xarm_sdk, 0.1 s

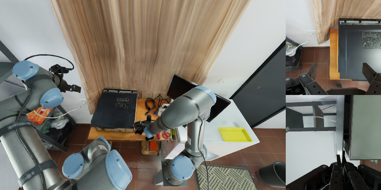R 310 14 194, 2 100 0, -1 0 -100, 4. L 373 375 532, 46 0 -89, 1 -100 0, 88. Camera -108 -61 1075, 65 -2 -76, 1 -100 3
right.set_servo_cartesian([309.8, 14.4, 194.1, -90.0, 0.6, -1.2])
right.set_gripper_position(36)
left.set_servo_cartesian([373.2, 375.3, 532.4, -180.0, -27.6, 0.3])
left.set_gripper_position(850)

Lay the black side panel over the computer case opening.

right.set_servo_cartesian([309.1, 14.5, 192.4, -90.0, 0.7, -1.2])
right.set_gripper_position(389)
left.set_servo_cartesian([369.9, 370.3, 526.6, -179.8, -26.8, 0.3])
left.set_gripper_position(458)
